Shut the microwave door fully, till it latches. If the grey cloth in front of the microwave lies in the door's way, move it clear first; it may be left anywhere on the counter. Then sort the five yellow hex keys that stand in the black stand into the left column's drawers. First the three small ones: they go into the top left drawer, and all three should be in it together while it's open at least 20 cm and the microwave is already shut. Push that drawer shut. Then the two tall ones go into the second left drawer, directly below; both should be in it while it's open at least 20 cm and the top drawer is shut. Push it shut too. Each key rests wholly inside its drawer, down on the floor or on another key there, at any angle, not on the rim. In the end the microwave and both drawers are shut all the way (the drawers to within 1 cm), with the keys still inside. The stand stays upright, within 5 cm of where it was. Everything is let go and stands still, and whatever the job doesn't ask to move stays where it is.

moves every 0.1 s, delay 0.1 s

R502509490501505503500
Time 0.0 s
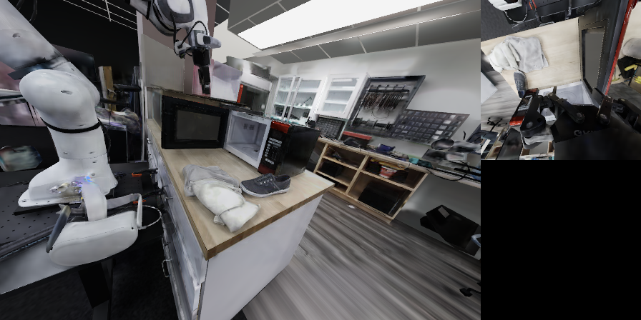C521 R462496430520597513462495592088e352437349

R504517481501511506500
R507532464502520510500
R509542452503527514500
R510550442504533517500
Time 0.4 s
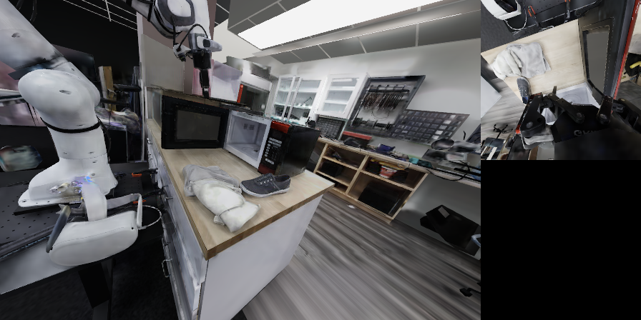C521 R464503422515598511476493597088e352437349

R510554438505536519500
R510556436505538519500
R509556436505539520500
R510555436504540519500
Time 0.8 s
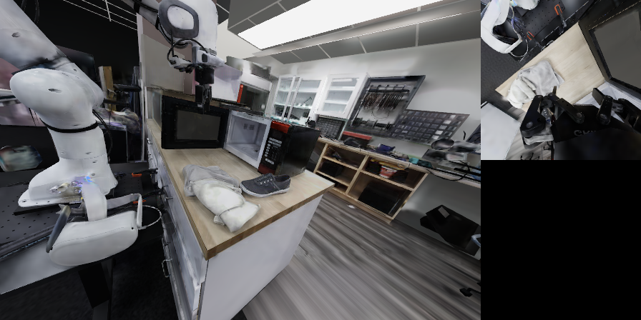C521 R467519402501599512514488598088e355436352

R511554437504540519500
R512553437504540518500
R513553437504540518500
R513549441504538516500
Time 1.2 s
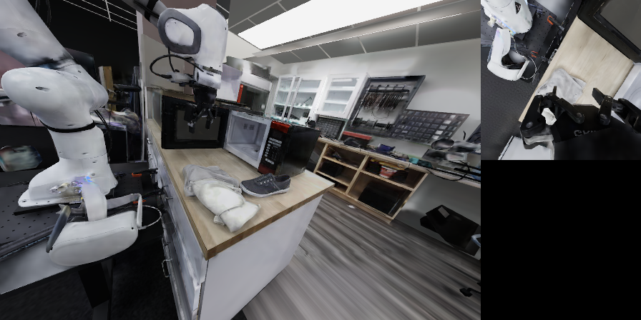C521 R469535382487598518553491585088e363434355

R513545445504535515500
R512534458503528512500
R512525468502523510500
R512513482501515506500
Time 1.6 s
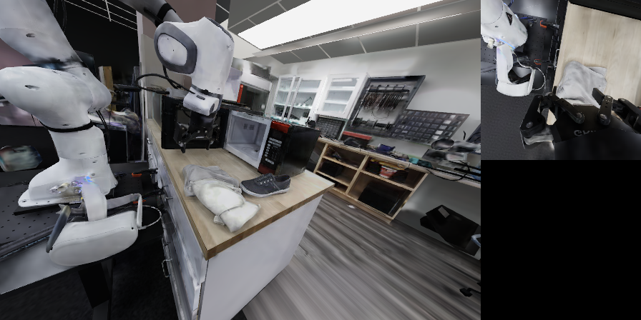C521 R470548367481595526576498565088e373432357

R511505492500509503500
R509500498500505501500
R508497500500504500500
R507497500
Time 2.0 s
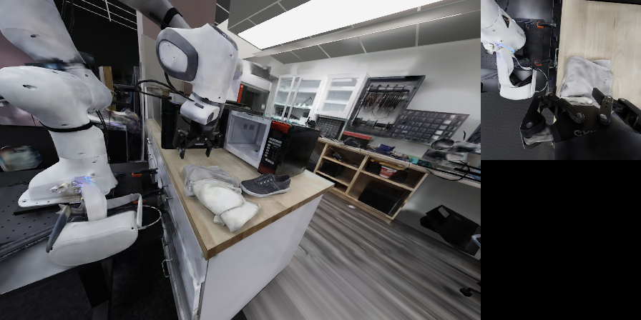C521 R471550365479594526579500561088e377432357

R506497500
R505498500
R504499500
R502500500
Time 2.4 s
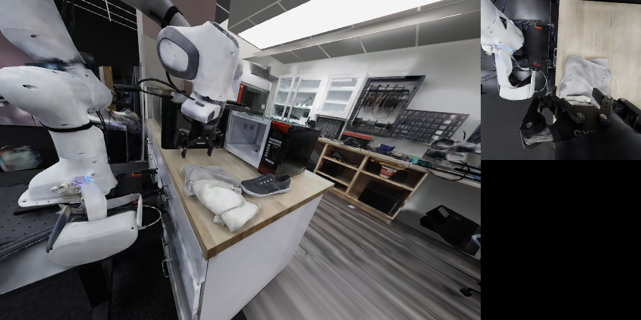C521 R472549365480594527581500559088e377432357

hold
hold
hold
hold
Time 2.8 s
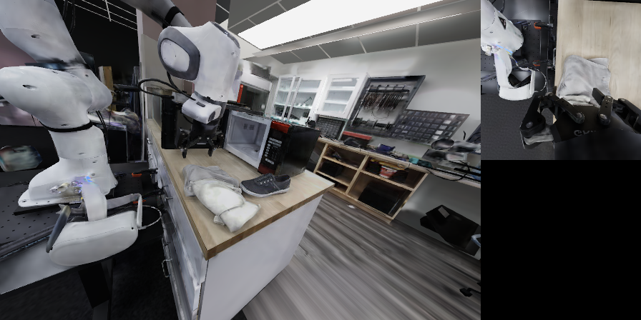C521 R473549365480594527581500558088e379432358

hold
R497512504
R495525508
R491543514
R487556517
R486557518
R486553517
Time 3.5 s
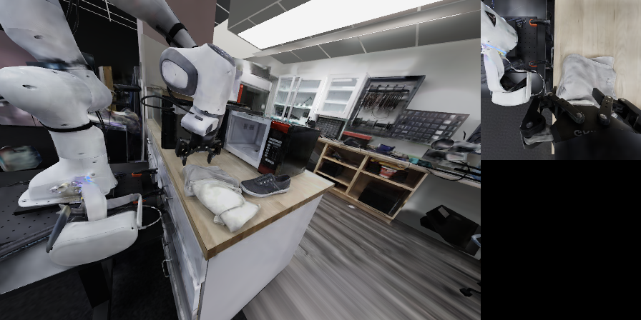C521 R471562368481594527583501556088e384432359

R488544515501497500500
R489537513501497499500
R492524509501497499500
R490517506500497500500
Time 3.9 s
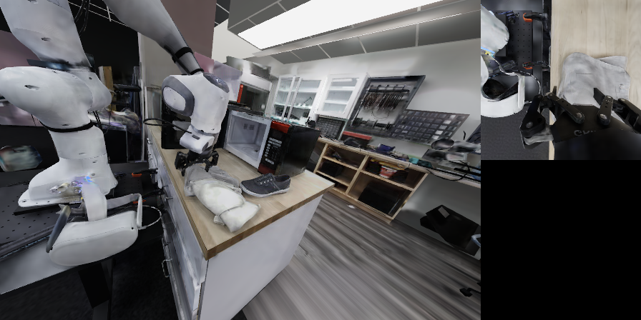C521 R470571372481594528583499556088e390433361

R489514504500497500500
R489514504499497501500
R489513503499497501500
R489513503499496501500
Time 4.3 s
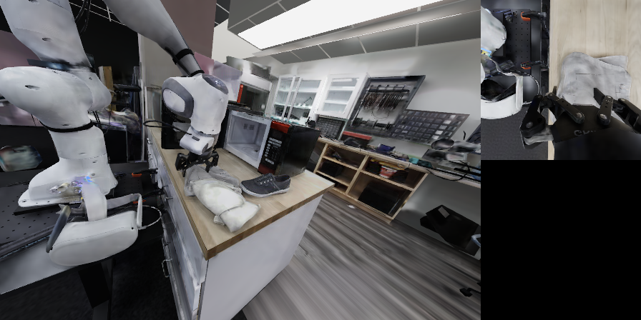C521 R470571372482594529583499556088e390433361

R489513503499496501500
R489513503499497501500
R486513502499497501460
R485513500499497501460
R483513500499496501460
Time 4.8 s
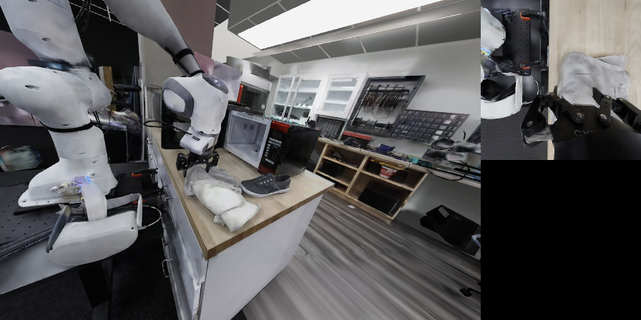C521 R472571372483594529583498556075e390433361

R480515499499496502460
R478517498499496503460
R477517498499496503460
R500500500500500500460
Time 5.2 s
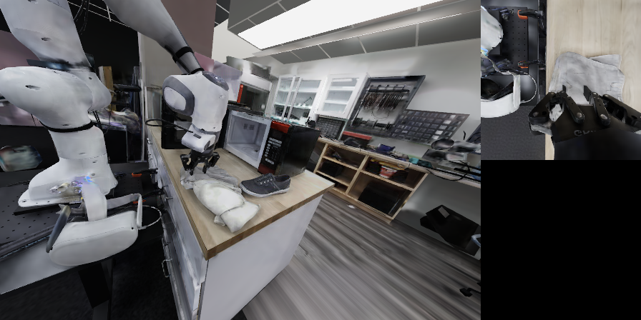C521 R473569373485595529583496556039e389433361

R500500500500500500461
R499501500500500501469
R496503500500500501475
R495503500500500501476
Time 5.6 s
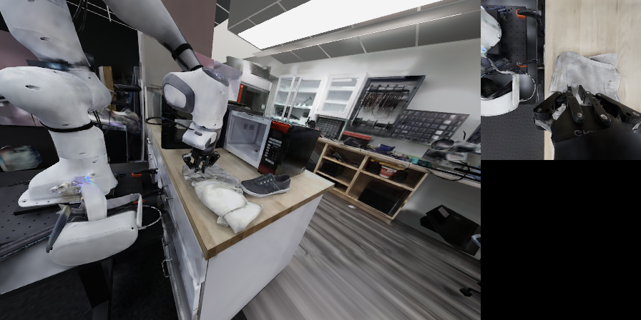C521 R474568373486595529583495556024e388433361

R495503500500500501476
R495503500
R495503500
R495503500
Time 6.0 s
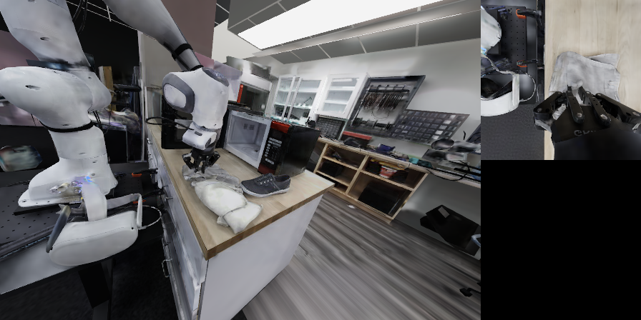C521 R474568372486595529583495556024e388433360

R495503500
R495503500
R495503501
R495503501
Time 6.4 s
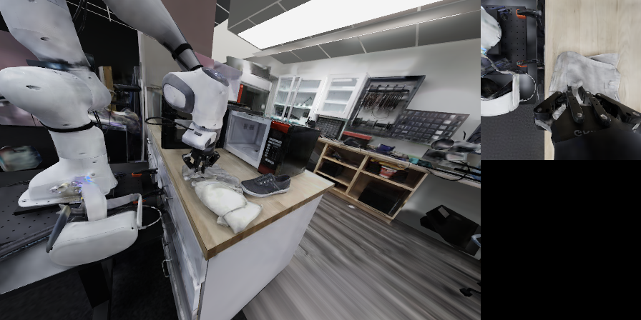C521 R474568372486595529583495555024e388433360

R495503501
R495503501
R495503501
R495503501
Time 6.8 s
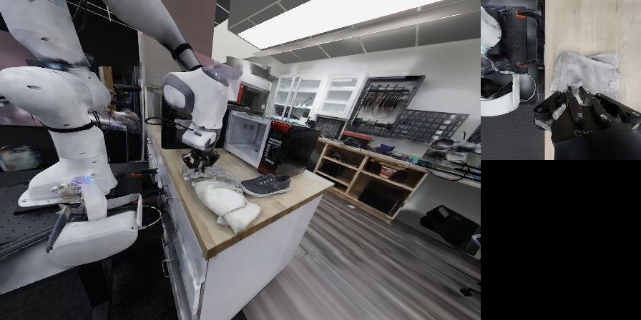C521 R474568372486595529583495555024e388433360

R496503501
R496489500
R496474498
R496454497
R498435496
R500417498499499498490
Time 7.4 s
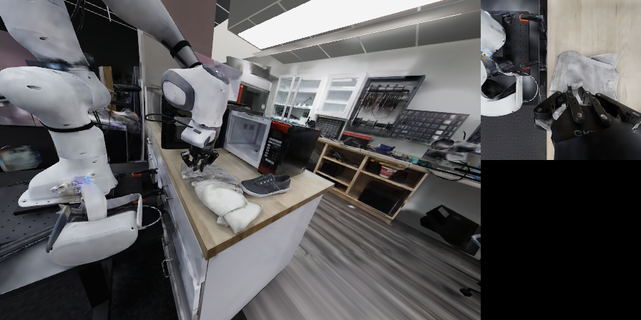C521 R472563373483594529583497555023e383433359

R499406498498499497490
R494400502497499496490
R491397505495499495490
R489401507495499495490
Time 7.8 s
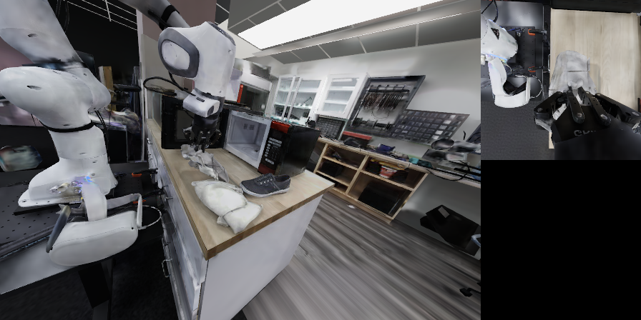C521 R471540375484594529583497556022e370433356

R488405507494500495490
R490421504495500495490
R492436501495500496490
R496457498496500497490
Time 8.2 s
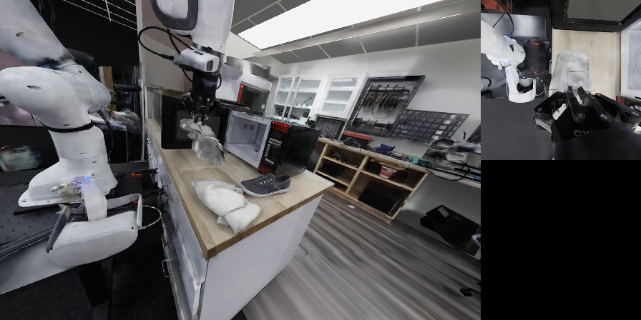C521 R468518379487596527582495557022e359434355

R498473495496500498490
R500482494496500499490
R500486493496500499490
R501486494497500499490
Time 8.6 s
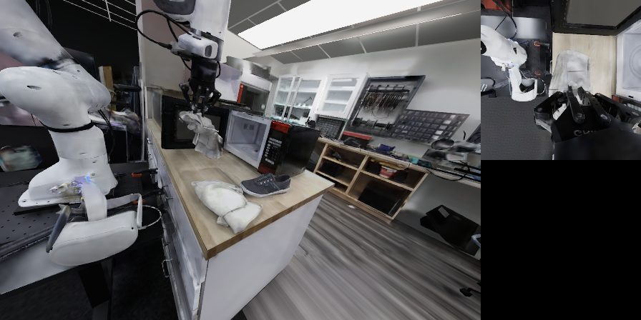C521 R467514379487596526582496557022e356435355

R502486494497500499490
R502487495497500499490
R501490496
R500495497
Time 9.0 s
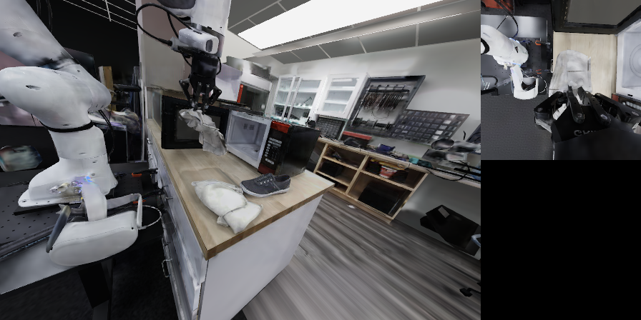C521 R468511378488597523582496557021e356435355

R499498498
hold
hold
hold
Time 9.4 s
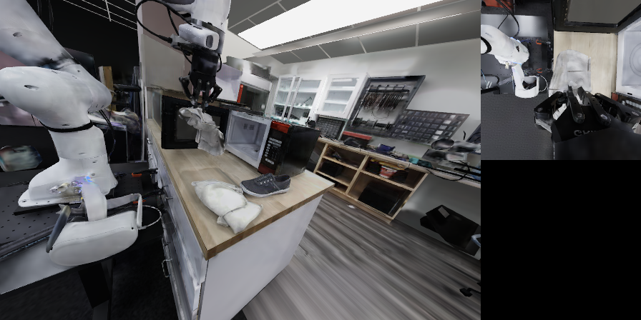C521 R468511377488597523582497557021e356435356

hold
hold
hold
hold
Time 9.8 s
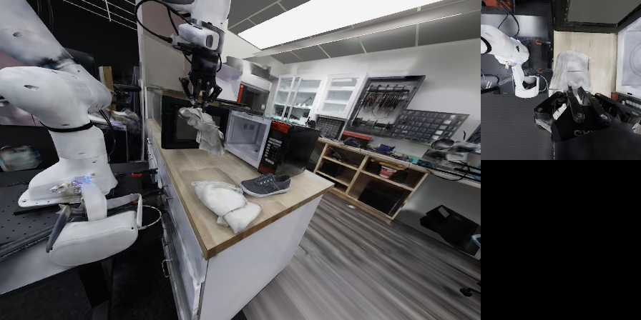C521 R468510377488597523582497557021e356435356

hold
hold
hold
hold
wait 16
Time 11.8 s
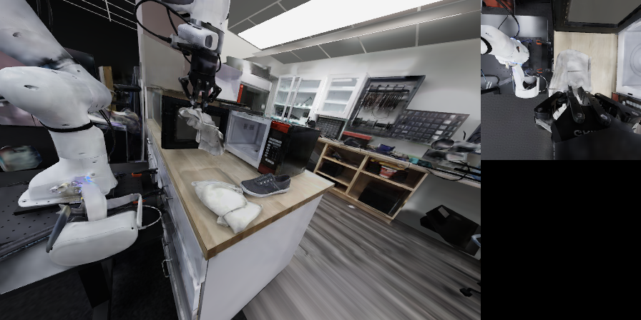C521 R467511377488597523582497557021e355435356

hold
hold
hold
hold
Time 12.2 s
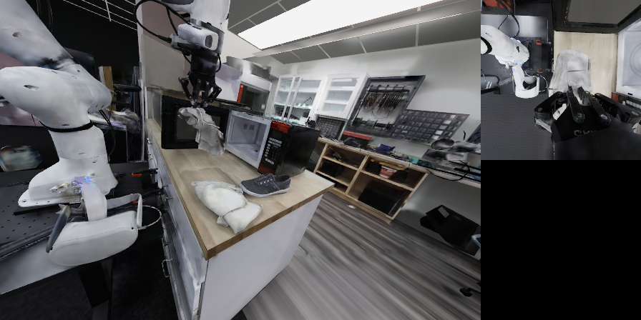C521 R467511377488597523582497557021e355435356

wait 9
R499487503
R499474506499500499490
R497449510498499499490
R494429513
R491411518496500500490
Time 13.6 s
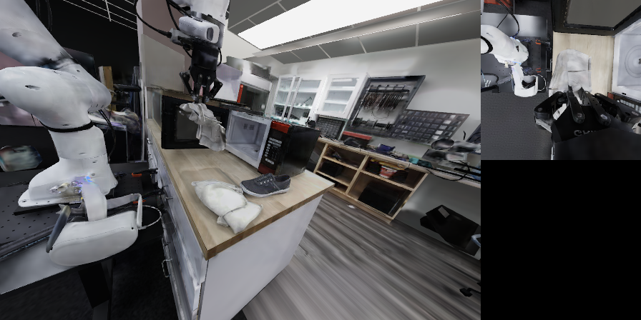C521 R468502379490597523581494559021e354435355

R490402521495500501490
R486401528493500501490
R484404534493500501490
R479413544492501500490
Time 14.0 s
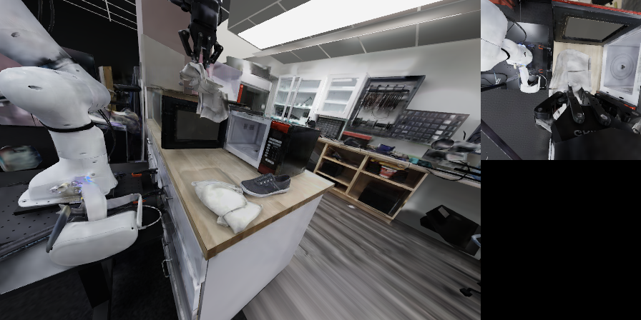C521 R463474386493598519579494561021e354435356

R476420552491501500490
R470434563490501500490
R466444570489501500490
R462459577489501499490
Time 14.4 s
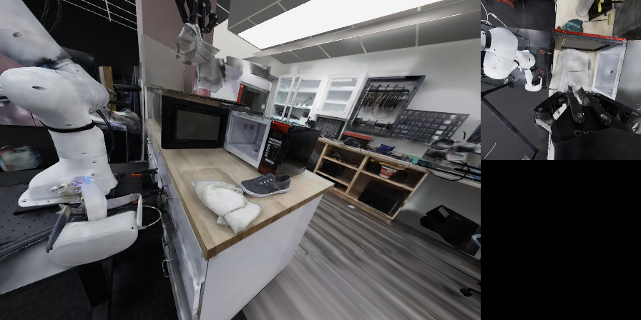C521 R453453403497599512578494562021e355435358

R459469580489501498490
R457479581490502498490
R455485580490502497490
R455488579489502497490
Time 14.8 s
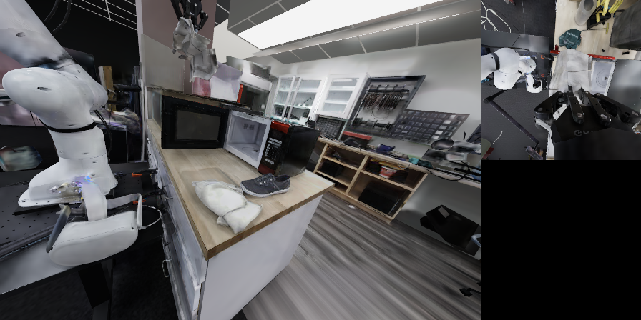C521 R439445428503600504577495563021e357434363

R455490579489502497490
R456495580489502497490
R458500582490502497490
R463516577491502497490
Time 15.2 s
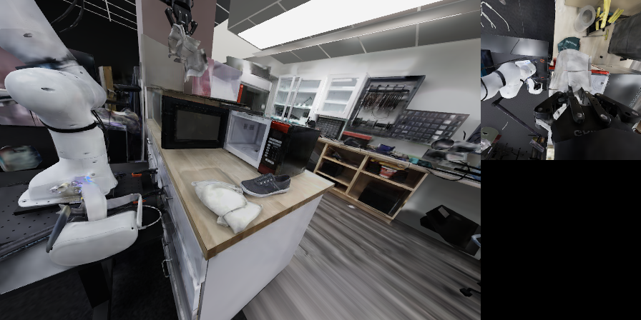C521 R423445452510599494577496564021e362433369

R467530573492502498490
R477552558494502500490
R485568548496502500490
R496583531497502501490
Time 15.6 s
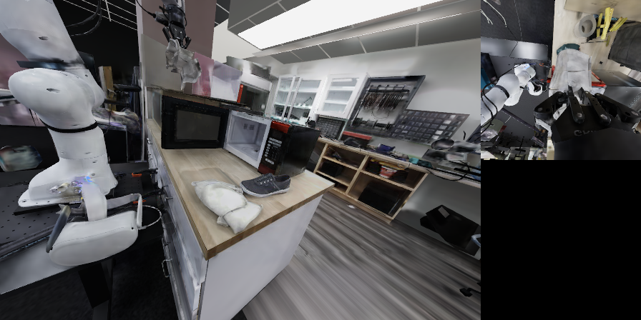C521 R412457471513598488576498565020e368433375

R502593516498503500490
R505599505498503500490
R504601497499503499490
R504601492500503499490
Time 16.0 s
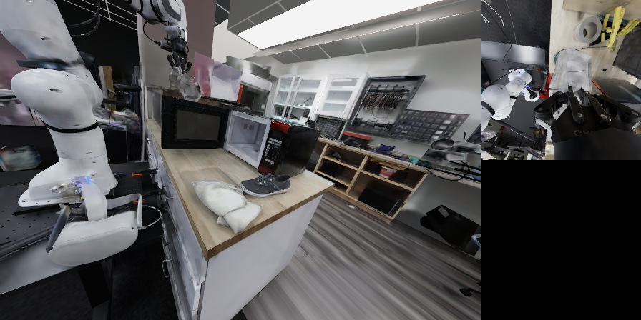C521 R413485478513598485575500566020e367433375

R503600490501504499490
R501597488501504499490
R499594488501504500490
R495582488501504500490
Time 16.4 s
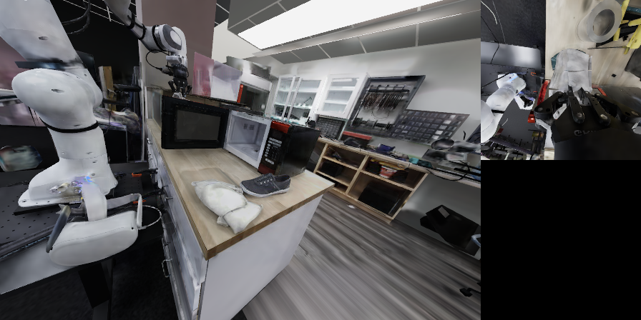C521 R414515477513598485576499565020e365433374

R492572489501503500490
R487564490500503500490
R484560490
R480564485499503502490
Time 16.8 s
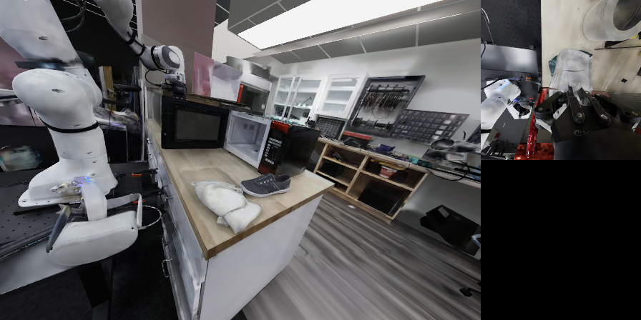C521 R414531476515598488576496565020e365433374

R477573479497502502490
R480563484498502502490
R485550489499502501490
R491531494499502501540
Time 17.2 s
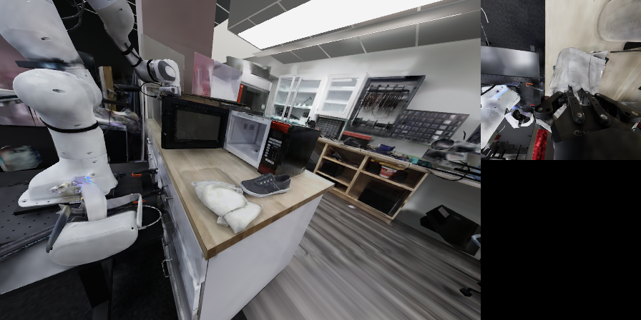C521 R408550470514598486576498565020e366433376

R495517498499502501540
R497509500499502501540
R498505502500502500540
R498505502500502500532
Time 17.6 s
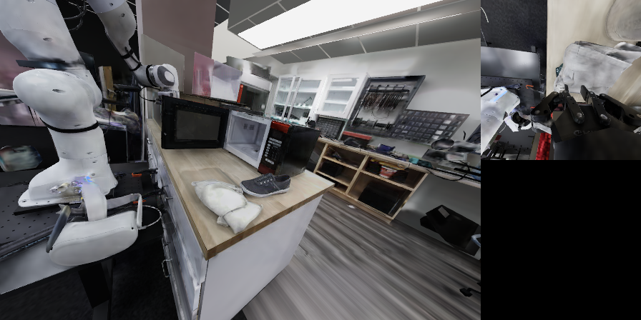C521 R407553469513598486576499565046e367433377

R498505501500502500523
R498504501499502500515
R500503501499501500506
R501502501
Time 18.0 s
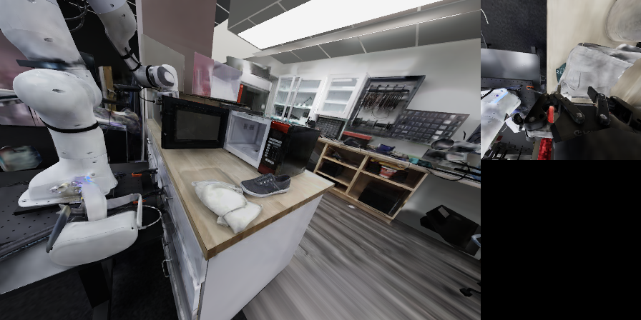C521 R406554469514598485577499564070e368433377

R502500501
R502499501
R502498502
R501498502
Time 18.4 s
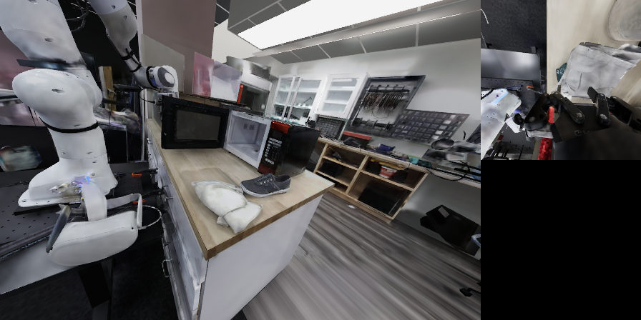C521 R407555469513598485578499563070e368433377

R500498501
hold
hold
hold
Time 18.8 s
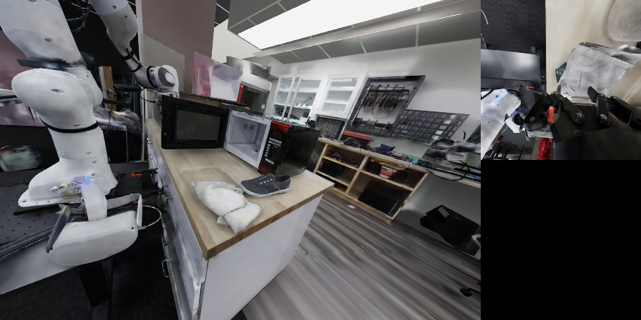C521 R407554470513598485578499563070e368433378

hold
hold
hold
hold
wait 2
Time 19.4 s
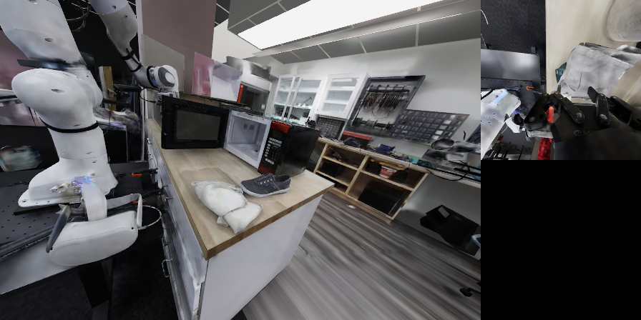C521 R407554470513598485578499563070e368433378

hold
hold
hold
hold
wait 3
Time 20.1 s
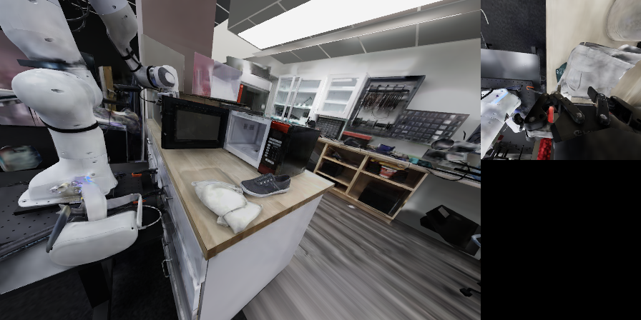C521 R407554469513598485577499563070e368433377

hold
R499486499
R498473498
R500451497501501500500
R502433496
R518426495502504500464
